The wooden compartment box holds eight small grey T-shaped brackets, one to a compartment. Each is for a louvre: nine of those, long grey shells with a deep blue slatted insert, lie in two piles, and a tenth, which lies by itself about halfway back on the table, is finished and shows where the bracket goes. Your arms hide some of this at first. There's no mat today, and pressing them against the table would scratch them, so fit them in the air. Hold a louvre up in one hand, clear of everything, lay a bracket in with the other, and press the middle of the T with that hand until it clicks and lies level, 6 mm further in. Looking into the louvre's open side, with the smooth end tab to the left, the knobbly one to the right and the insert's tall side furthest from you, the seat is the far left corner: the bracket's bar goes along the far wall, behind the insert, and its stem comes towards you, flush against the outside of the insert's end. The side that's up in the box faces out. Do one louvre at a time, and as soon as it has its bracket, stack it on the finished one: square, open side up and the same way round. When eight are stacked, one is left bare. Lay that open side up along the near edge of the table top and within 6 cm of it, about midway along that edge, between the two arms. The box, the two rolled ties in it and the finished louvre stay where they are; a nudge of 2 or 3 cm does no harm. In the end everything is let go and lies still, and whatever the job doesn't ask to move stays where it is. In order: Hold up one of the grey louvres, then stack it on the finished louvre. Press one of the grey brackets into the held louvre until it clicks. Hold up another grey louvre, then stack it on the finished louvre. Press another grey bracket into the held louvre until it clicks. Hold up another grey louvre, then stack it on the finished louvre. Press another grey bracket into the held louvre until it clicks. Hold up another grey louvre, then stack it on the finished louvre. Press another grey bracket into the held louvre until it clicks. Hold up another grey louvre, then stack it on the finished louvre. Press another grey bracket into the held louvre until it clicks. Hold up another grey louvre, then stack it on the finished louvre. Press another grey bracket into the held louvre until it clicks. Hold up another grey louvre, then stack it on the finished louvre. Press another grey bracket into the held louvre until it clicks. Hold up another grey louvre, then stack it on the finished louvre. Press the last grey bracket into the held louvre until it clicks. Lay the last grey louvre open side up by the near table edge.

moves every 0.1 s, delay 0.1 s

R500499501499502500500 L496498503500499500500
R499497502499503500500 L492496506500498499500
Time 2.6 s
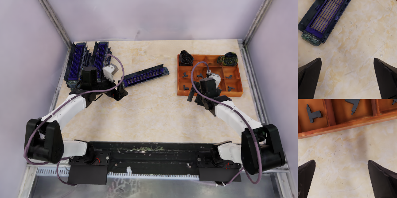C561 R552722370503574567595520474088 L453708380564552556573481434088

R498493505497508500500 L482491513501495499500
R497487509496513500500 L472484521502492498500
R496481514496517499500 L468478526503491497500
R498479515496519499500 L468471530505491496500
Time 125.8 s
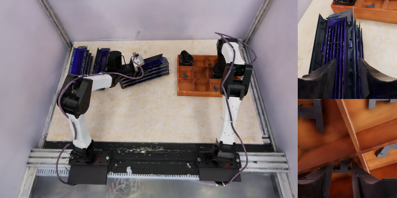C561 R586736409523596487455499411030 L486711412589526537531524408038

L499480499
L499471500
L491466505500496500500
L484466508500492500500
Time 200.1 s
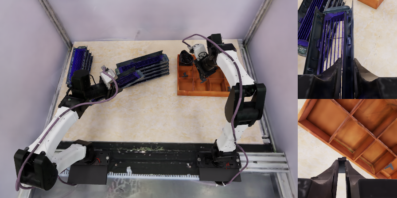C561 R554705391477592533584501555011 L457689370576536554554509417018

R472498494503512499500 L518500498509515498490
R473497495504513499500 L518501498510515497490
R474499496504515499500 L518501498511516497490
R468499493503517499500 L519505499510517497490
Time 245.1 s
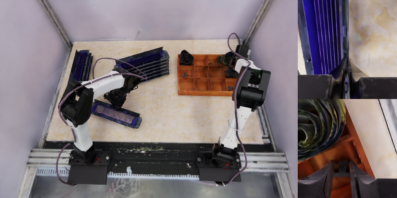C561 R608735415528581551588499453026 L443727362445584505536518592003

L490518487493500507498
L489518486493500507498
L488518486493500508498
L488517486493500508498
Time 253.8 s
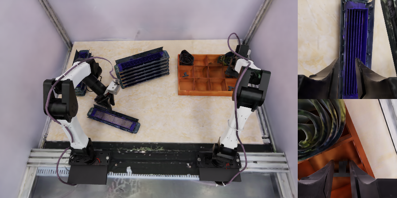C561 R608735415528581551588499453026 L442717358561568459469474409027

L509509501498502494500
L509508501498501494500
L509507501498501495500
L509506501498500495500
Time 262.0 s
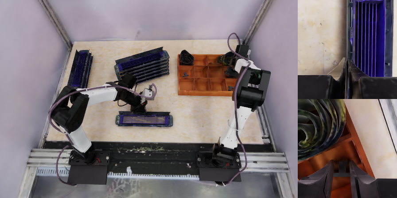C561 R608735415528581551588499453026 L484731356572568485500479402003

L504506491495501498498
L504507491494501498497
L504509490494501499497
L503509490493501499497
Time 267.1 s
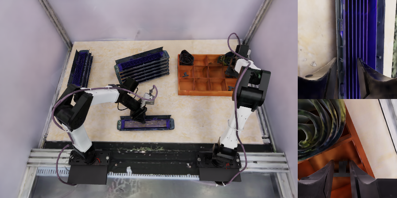C561 R608735415528581551588499453026 L482735347570567474500464407033

L516464526512492468500
L519465529513491465500
L523464531514492465500
L523466531515494468500
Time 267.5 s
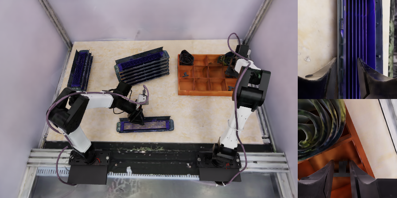C561 R608735415528581551588499453026 L481735345581555479503461408033

L521468532516495471500
L518471532516496475500
L516474531515497478500
L514480530515497482500
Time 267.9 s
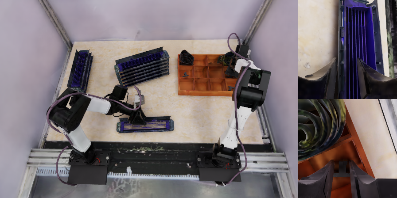C561 R608735415528581551588499453026 L484735346590540484500461408033

L512484529515497486500
L509486527515497488500
L507489526514497491500
L505492525513496493500
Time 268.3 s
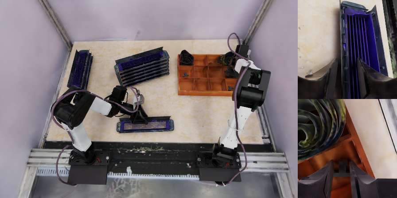C561 R608735415528581551588499453026 L486735347593533484497463407033

L504495525512496494500
L503497524511495496500
L501498524510494497500
L501500523509494498500
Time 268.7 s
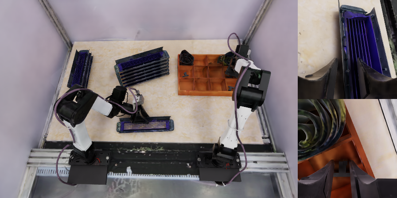C561 R608735415528581551588499453026 L487735347594529482493466406033

L500499523509493499500
L500499522509493499500
L499499522508492500500
L499499522508492500500
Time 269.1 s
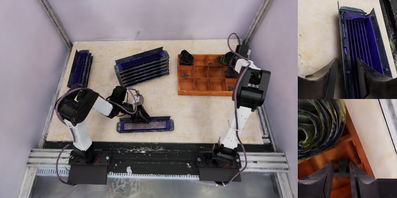C561 R608735415528581551588499453026 L487735347594528482491467406033

L499499522508492500500
L499499522507492501500
L499499522507492501500
L499499522507492501500
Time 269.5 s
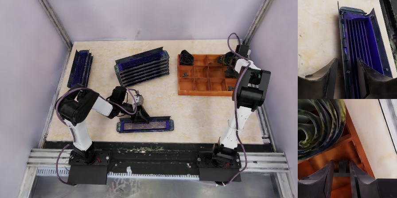C561 R608735415528581551588499453026 L487735347594527482491468406033

L499499522507493501500
L499499521507493501500
L499499518506495500500
L500499513505496500500
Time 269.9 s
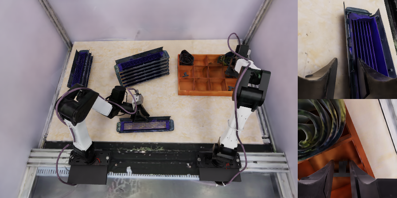C561 R608735415528581551588499453026 L487735350595528486495470405033

L501499508503498500500
L501499504
L501499502
hold
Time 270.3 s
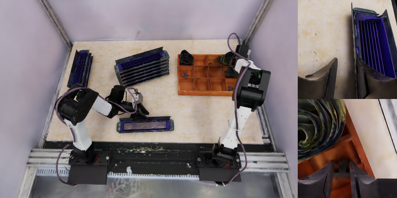C561 R608735415528581551588499453026 L487735353595529490498473404033

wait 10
L500497499
L501495499
L500490499
L500484499
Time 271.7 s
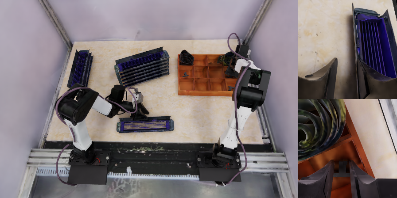C561 R608735415528581551588499453026 L487735353595529490499472404033

L500475498
L501466498
L503456498503503496500
L505448498504505494500
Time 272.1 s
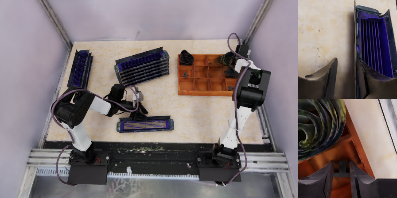C561 R608735415528581551588499453026 L485733354594535493504470405033

L505450497504506493500
L505455494503506494500
L504466492502506494500
L504473492502506494500
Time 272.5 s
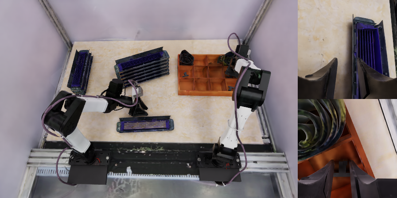C561 R608735415528581551588499453026 L485724355593535495505471404033

L505479493503506493500
L506483494504506492500
L507484496505506491500
L507486496505506491500
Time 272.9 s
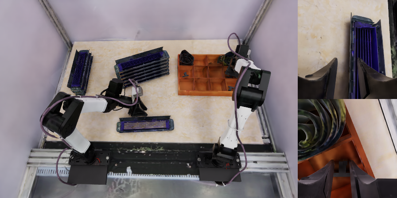C561 R608735415528581551588499453026 L485724354593536494506469405033

L507489496505506491500
L506489494504506492500
L506488493504506492500
L505486493504506492500
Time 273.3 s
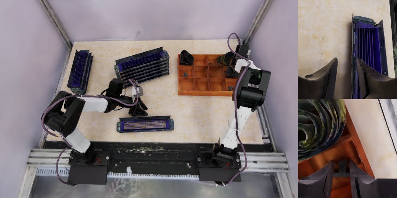C561 R608735415528581551588499453026 L485725355593536494506470405033

L505486493504506492500
L505486492504506492500
L505486492504506492500
L505486492503506493500
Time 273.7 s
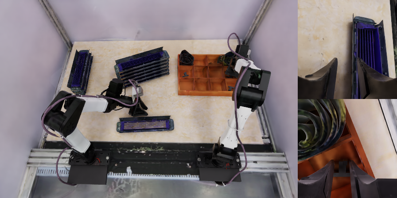C561 R608735415528581551588499453026 L486725355593536495506471404033

L505486492502506493500
L504487493501506494500
L503489494501504495500
L502492496500503497500
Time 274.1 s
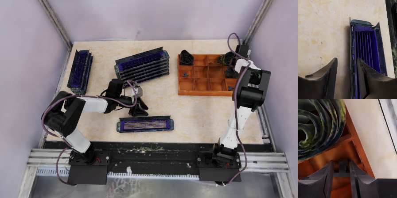C561 R608735415528581551588499453026 L486723354595531492501473404033

L501496497
hold
hold
hold
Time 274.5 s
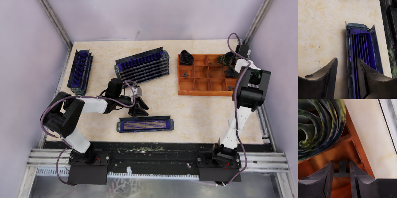C561 R608735415528581551588499453026 L487721353595529490498474403033

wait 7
L499503499500498501500
L499505498
L498509495500496501500
L497510495501495501500
L499512496502495500500
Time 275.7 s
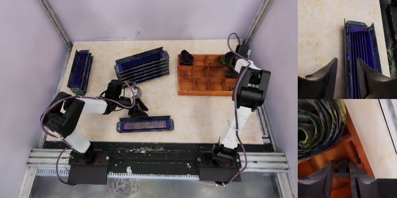C561 R608735415528581551588499453026 L486723352595530491500471404033

L501510499503496499500
L503512503504497499500
L503517504504498499500
L502517503503498500500
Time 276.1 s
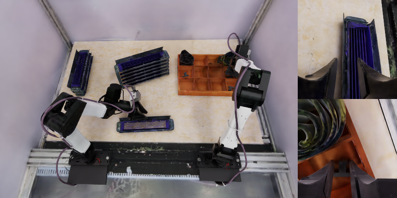C561 R608735415528581551588499453026 L485726350595529493502471404033

L501517502
L502513502503499500500
L502513503503499500500
L502512502
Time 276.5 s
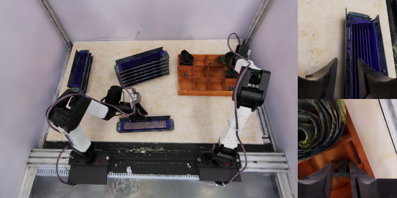C561 R608735415528581551588499453026 L485731350595530494503472404033

L501512501
L501512501
L501513500
L501512500
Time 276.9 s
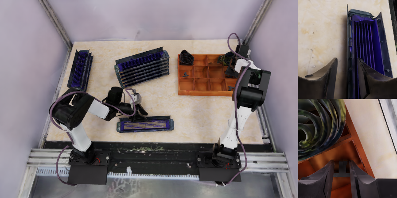C561 R608735415528581551588499453026 L485733350595530494503472404033

L501509501
L501507501
L501506501
L501506500
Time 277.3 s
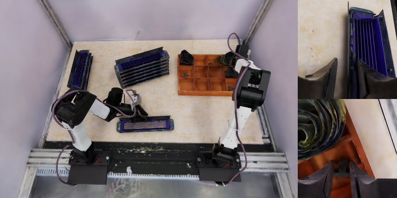C561 R608735415528581551588499453026 L485734351595529494503472404033

L501506500
L501506500
L500505500
L500503500
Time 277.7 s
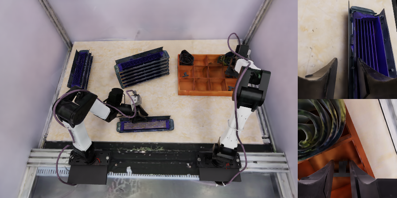C561 R608735415528581551588499453026 L485735350595530495503473404033

L500502500
L500502500
L500502500
L499502500
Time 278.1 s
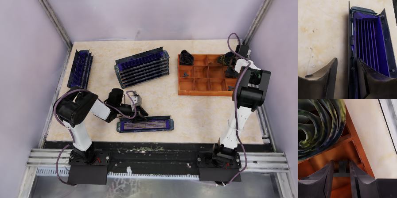C561 R608735415528581551588499453026 L486735351596529495503474403033

L499502500
L499502500
L499502500
L499502500
L499502500
R500500500500500500482 L499502500499500500467
R500501500500500500482 L499502500499500500467
R500500501500500500487 L499502501500499501479
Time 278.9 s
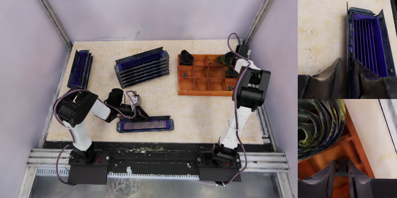C561 R608735415528582551588499453011 L486734350596527493500473404003

R500500503 L497503504500498502500
R500500503 L497503503500498502500
R500500502 L497503504500498502500
R500496503502500500500 L498502503500498502498
R500493502 L498501503500498502498
R500480502503500500500 L498499503500498502498
R500468502504500499500 L497496504500498502498
R500453502504500499500 L497493503500498502498
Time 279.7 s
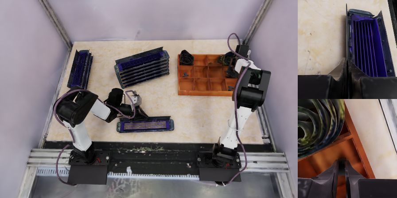C561 R607735413527583549588499453011 L486734350596527493501473404003

R500439506506500499500 L497490503500498502498
R503434513509500498500 L498489503
R500424519514499496500 L499484504
R502428525518499495500 L500484504
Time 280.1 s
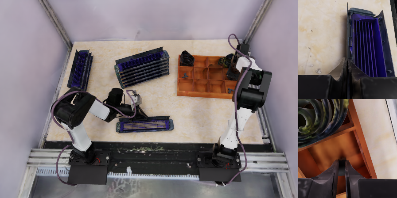C561 R605733406524589539588496453011 L485734350595531495504471404003

R504434530520499495500 L501484504
R499429530520498495500 L503479505503501498498
R488428525520496495500 L503475506504501497498
R489430526520496495500 L504475507504501497498
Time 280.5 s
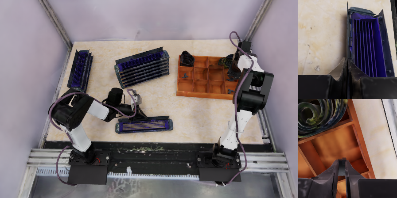C561 R604728405524589539589496454011 L484733349594533495506470405003

R493434528521497495500 L505476508505502496498
R489438522521496495500 L507473509505503495498
R486443518519496496500 L507471510506503494498
R475442513520494496500 L507468511506503494498
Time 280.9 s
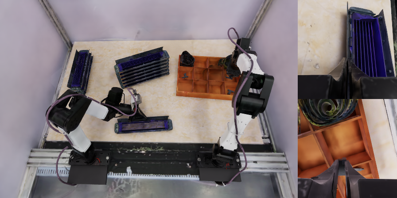C561 R599721403523588541590497457011 L484733349594535495508467406003

R468437513522493496500 L508466512507503493498
R465438510523492496500 L509465513508503493498
R475443516522495496500 L509467512508503493498
R476446515522495497500 L508467512507503493498
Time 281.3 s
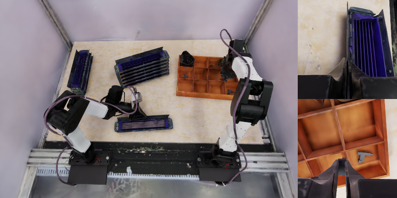C561 R589715398519587545594497465011 L484731350593535495508467406003

R474448514521496497500 L509467513507503493498
R467448509521495498500 L509465515507503493498
R473447515522496498500 L509466513508503493498
R473446515523496499500 L509465515508503493498
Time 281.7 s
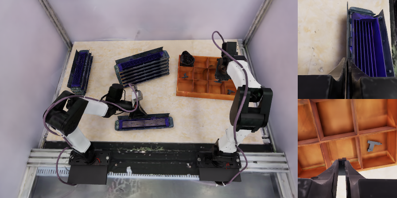C561 R579712393517586548596497471011 L485729351593535495508467406003

R473448512522496499500 L510464517508503493498
R466449507521495499500 L511462521507502493498
R471450512521496500500 L510464518507502493498
R471449511521497501500 L510464519507502493498
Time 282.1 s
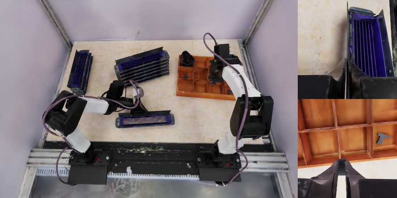C561 R570707389514584552598497478011 L487726354594535496508468405003

R470450509521497501500 L510464521506502494498
R464451505520496502500 L511460526506502493498
R468453509520496502500 L510463523506502493498
R470451509520497503500 L509466522505502494498
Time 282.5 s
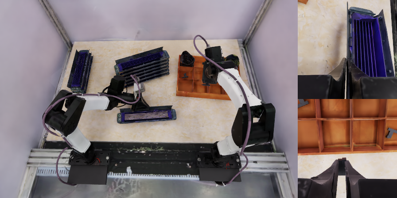C561 R560703384511583555599497486011 L489721359594534497508470405003

R469453507520498503500 L509469521503502495498
R461452503520496504500 L511466524503502495498
R467454506520498505500 L509467522504502495498
R468452506520498506500 L509466521504502495498
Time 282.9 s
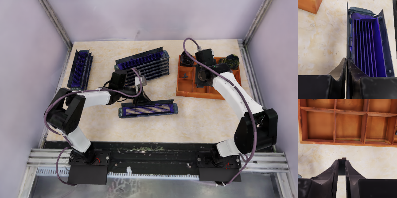C561 R551699379507581558600496493011 L491717365594534498508471405003

R467453505519499506500 L509467522503502495498
R460452502519497506500 L510465525503502495498
R465453506519498507500 L508468522504502495498
R466450507520498509500 L507468520504502495498
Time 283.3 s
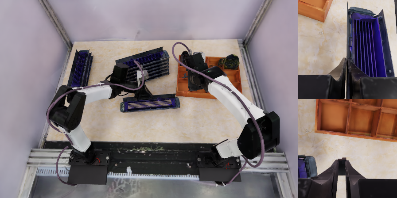C561 R541697374505580559600495500011 L493712371594534498509471405003

R464447507520499510500 L507469518503502495498
R460446506521498511500 L508468519504502495498
R458449507521498512500 L508467520504502495498
R464452510521499512500 L507467519504502495498
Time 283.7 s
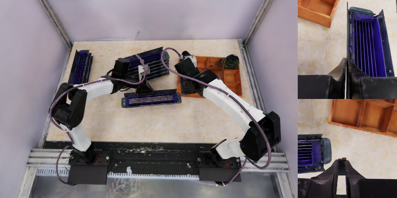C561 R533695368502580561600493506011 L495709375594534499510470405003

R470454514520501513500 L506470516504502495498
R476460517519502513500 L504473513504502495498
R481465519518503513500 L504475510504502495498
R483469520518503513500 L504475509504502495498
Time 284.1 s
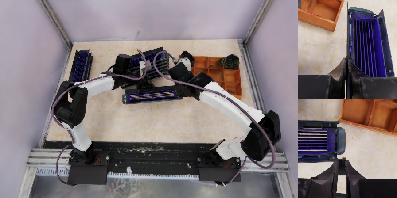C561 R528695366500578563599492509011 L497707379594534499510470405003

R483471520517502513500 L504474510505502494498
R482468521517502514500 L503474509505502494498
R481466523518502515500 L503474508505502494498
R481467523518502515500 L503474508506502494498
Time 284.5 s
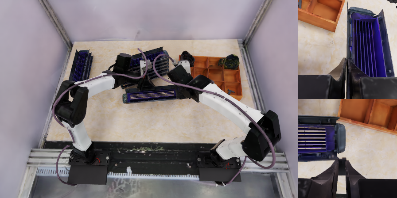C561 R528698365501578562599492509011 L497707379594535499510469405003

R482470523518502514500 L503474507506502494498
R481468523518502514500 L503474507506502494498
R481464524518502514500 L503474507506502494498
R481461524518502515500 L502476506505502494498
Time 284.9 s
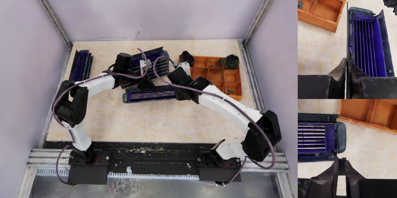C561 R528700365501578562599491509011 L497706381594534500510471405003

R481460524518502514500 L502480503504502495498
R481461523518502514500 L502485499502503496498
R482461523517502514500 L502488497502503496498
R483463522516502513500 L502489497502502497498
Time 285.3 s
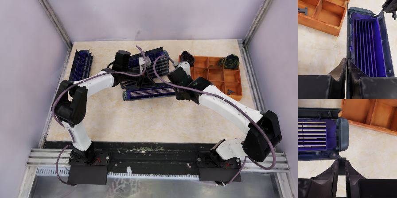C561 R527698366499576565599494508011 L497703382595532499509472404003

R485469520514502511500 L501493498
R486476517511501509500 L500495499
R488483514508500507500 L500497499
R491489510505500505500
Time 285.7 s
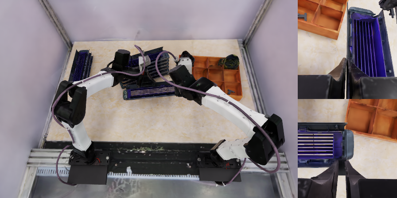C561 R525693369496570571600500506011 L498701382595530499507474404003

R495493506503500503500
R497497502 L500502499
R499501500 L500503499
R500502499 L499503499
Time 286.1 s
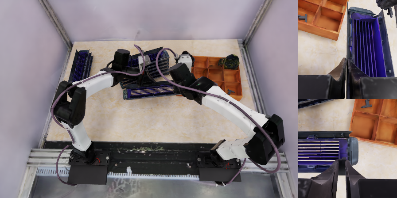C561 R523690371493566574600503506011 L498700382596529499507474404003

R501503499 L499503500
R501503499 L499503500
R501503499 L499503499
R501503499 L499503499
R501502499 L499503499
R501503499 L499503500
R501502499 L499503500
R501502499 L499503500
R501504499 L499502499
R500505500499500498500 L500502499
R500508501498500497500
R500511502497500496500
R501512502497501496500
